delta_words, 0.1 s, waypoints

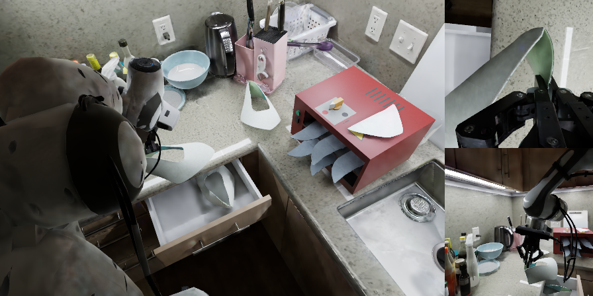R -311 714 570, -29 96 4, -48 -17 86, 7. Camera 862, -8 79 61, 99 10 0

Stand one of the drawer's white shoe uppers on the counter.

R left 15 down 6 away 41 cw 15 close 6
